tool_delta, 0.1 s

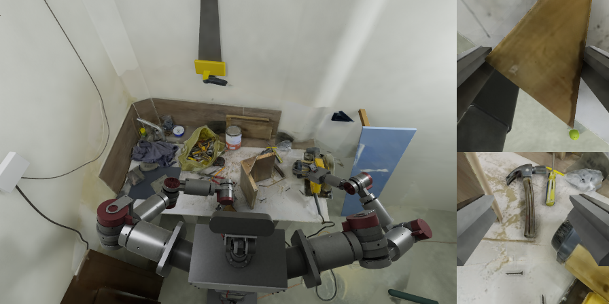R 390 1217 662, -40 65 65, 85 0 53, 59. L -20 1401 487, -1 100 0, 80 1 60, 67. Camera 1441, -1 85 53, 100 1 0

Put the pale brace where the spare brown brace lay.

R498502501499500500501 L502500498500500500486
